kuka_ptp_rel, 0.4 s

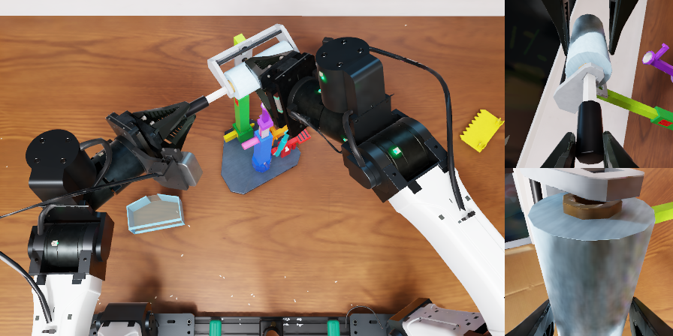R joints 36 84 86 -28 -11 90, 361 30 370, 62 65 -44, -37 -25 -90, 45. L joints 0 52 49 -7 45 69, 300 134 368, 71 -69 -12, -39 -25 -88, 16. Camera 29 36 909, 33 0 -94, 0 -100 0

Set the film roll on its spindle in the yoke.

R: PTP_REL {A1 0.08, A2 0.08, A3 -0.32, A4 0.33, A5 -0.10, A6 -0.06}
R: GRIP(42.8)
L: PTP_REL {A1 -1.88, A2 1.04, A3 0.14, A4 1.19, A5 -1.86, A6 -0.43}
L: GRIP(0.0)
